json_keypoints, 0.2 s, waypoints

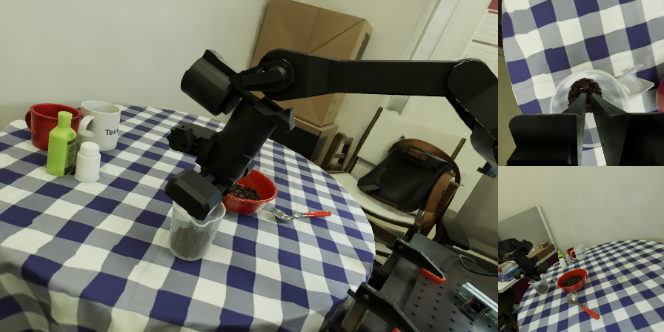R 555 80 77, 28 3 -96, 14 -99 1, 6. Camera 364 431 338, 32 -87 -38, -85 -44 29
{"arm": {"points": [521.5, 75.8, 191.9, 552.9, 92.7, 76.6, 556.6, 67.1, 76.8]}}

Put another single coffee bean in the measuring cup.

{"arm": {"points": [525.5, 75.3, 181.0, 557.0, 92.2, 65.8, 560.5, 68.2, 65.8]}}
